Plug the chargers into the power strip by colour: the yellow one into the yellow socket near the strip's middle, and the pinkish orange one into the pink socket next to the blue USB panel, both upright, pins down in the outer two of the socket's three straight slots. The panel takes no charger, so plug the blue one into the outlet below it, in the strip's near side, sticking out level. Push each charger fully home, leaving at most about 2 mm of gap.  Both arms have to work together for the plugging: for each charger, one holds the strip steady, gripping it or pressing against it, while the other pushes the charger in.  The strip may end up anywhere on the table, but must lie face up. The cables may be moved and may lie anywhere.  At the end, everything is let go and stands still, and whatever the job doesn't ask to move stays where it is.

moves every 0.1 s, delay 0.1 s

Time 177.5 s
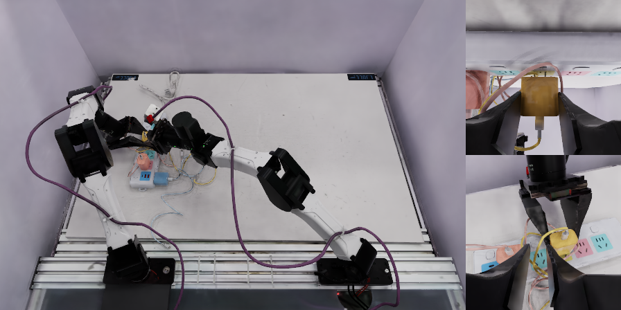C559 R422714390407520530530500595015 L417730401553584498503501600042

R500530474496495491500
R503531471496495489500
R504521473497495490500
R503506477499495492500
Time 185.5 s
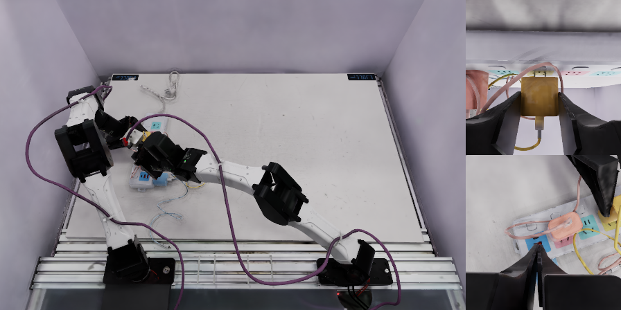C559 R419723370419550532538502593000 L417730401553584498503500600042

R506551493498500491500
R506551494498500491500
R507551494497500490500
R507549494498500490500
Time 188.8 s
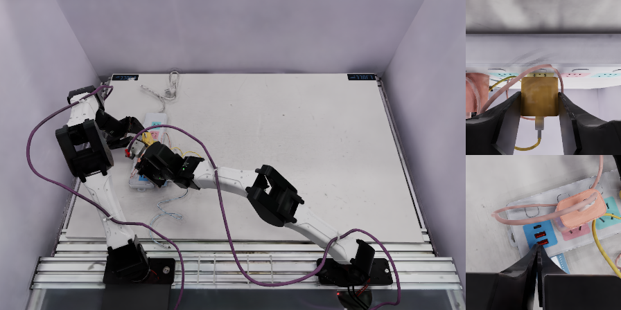C559 R420735368423555531537501593000 L417732401553585497506500600042

R506516498498500496500 L474566490491505517490
R506516498498500496500 L475564490491505517490
R506515498498500496500 L475564490491505517490
R506515498498500496500 L475564490491505517490
R506515498498500496500 L475564490492505517490
R506515498498500496500 L474564490492505517490
R506516498498500496500 L475564490491505517490
R506515498498500496500 L475564490491505517490
R506515498498500496500 L475564490491505517490
R506516498498500496500 L474564490491505517490
R506515498498500496500 L480550492493504513490
R506516498498500496500 L486536493495503510490
R506515498498500496500 L489529494496502508490
R506516498498500496500 L494516495497501505490
R506515498498500496500 L500503497499500502490
R506515498498500496500 L502496498500500500490
R506516498498500496500 L501497498500500501520
R506515498498500496500 L500498498500500501520
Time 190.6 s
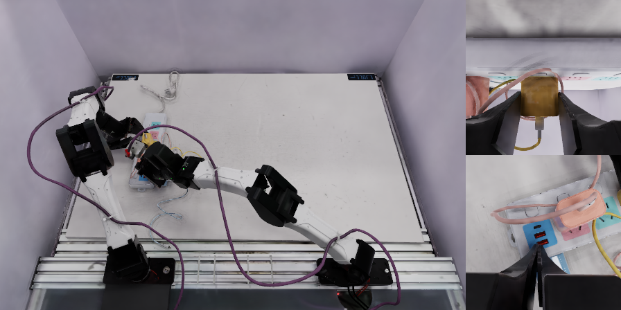C559 R420735368423555531537501593000 L416732401553585496506501600042

R506516498498500496500 L499499498500500501520
R506516498498500496500 L499499497
R506515498498500496500 L500499497
R506516498498500496500 L500499497
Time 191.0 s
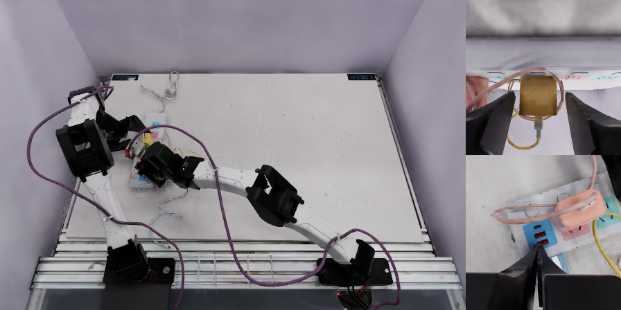C559 R420735368423555531537501593000 L416732401552585497506500600061

R506515498498500496500 L500500497
R506515498498500496500 L490491498502500502500
R506515498498500496500 L481482500504500503500
R506516498498500496500 L476471501511501506500
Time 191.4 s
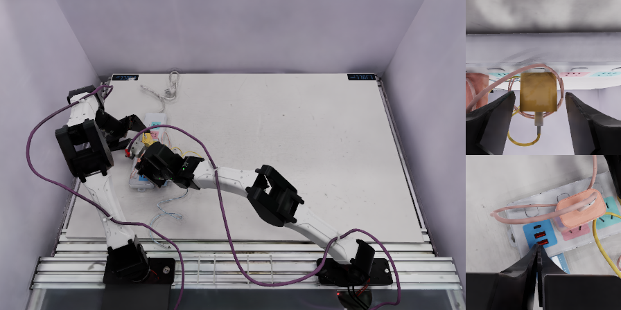C559 R420735368423555531537501593000 L416730401552585498506499600061

R506516498498500496500 L470461501516502509500
R504507498499500498500 L474459496517505514500
R501498499500500499500 L479463492516509517500
R505484498 L487477490510511518500
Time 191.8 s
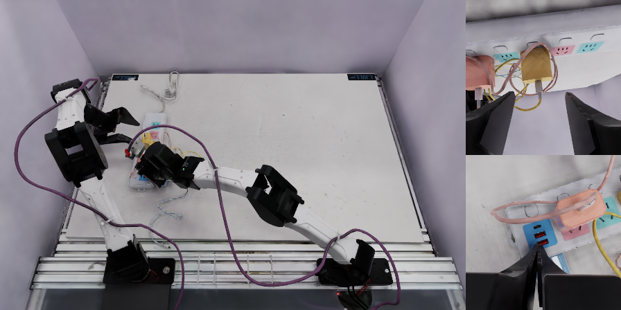C559 R420735368423555531537501593000 L409716401543589512508483598061

R509470496 L489488490506511518500
R511459495 L491497491503510517500
R517446493 L492499489501510517500
R521434492 L493495490501511518500
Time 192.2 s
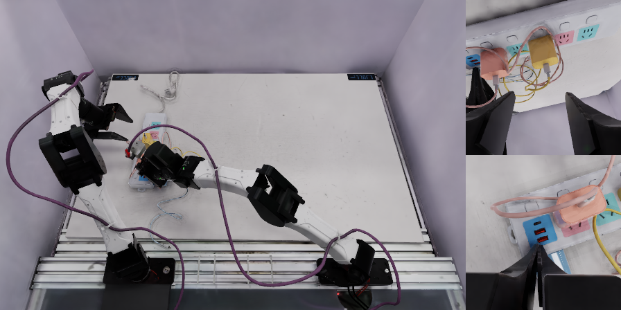C559 R423735367425559530537500593000 L407711397531594513519480596061

R519424492502500504500 L492493491502511518500
R508421498504500509500 L492496494501508513500
R497422503506500513500 L493501496500505509500
R491428506506500514500 L494506499499503505500
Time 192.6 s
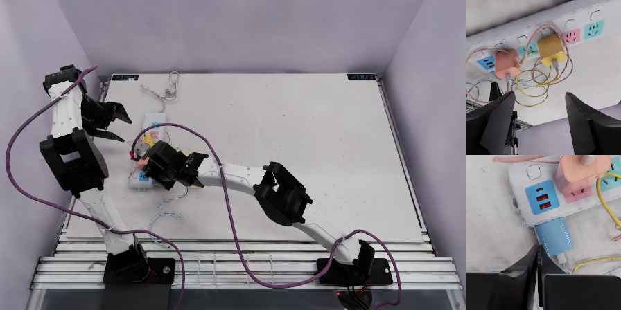C559 R430732364430566528537501593000 L406707395520597514528481594061

R500425502506500513500 L494504496499505508500
R500426502506500513500 L495503497499505507500
R497425503506500514500 L496502498499504506500
R490423507507500516500 L497502500500503504500
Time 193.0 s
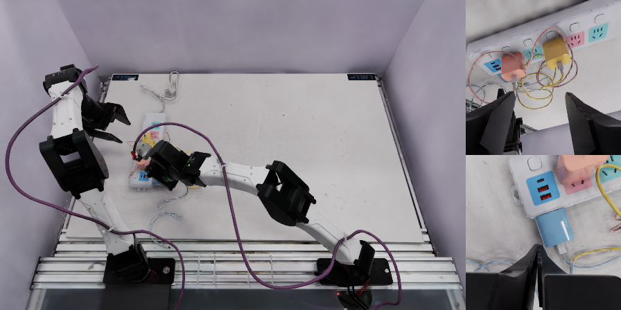C559 R433731362432568527537501593000 L405708394516598513531483594061

R488428508507500516500 L497503500500503503500
R497420504507500516500 L496498497500505508500
R498421504507500516500 L496498497500505507500
R497423504507500515500 L497498498500504506500
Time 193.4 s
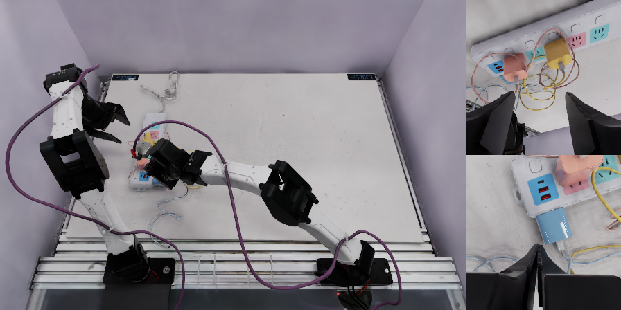C559 R434727362432568527537501593000 L404707393513598513534484593061

R498423503507500515500 L497497496500504507500
R509429499506500513500 L495494492499505511500
R520429494505500512500 L494489488499507515500
R524425493505500512500 L493487488500508516500
